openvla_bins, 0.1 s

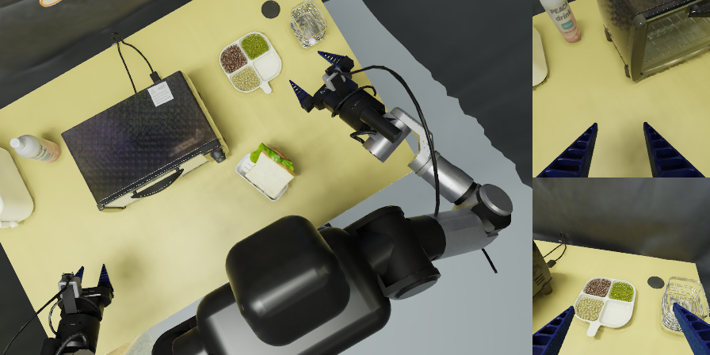R 104 -283 1147, -68 -65 34, 70 -72 2, 103. L -440 231 1127, -11 -68 72, 99 -10 7, 51. Camera 1347, 0 -8 -100

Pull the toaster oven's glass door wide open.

128 128 128 128 128 128 255 128 124 130 125 125 129 124
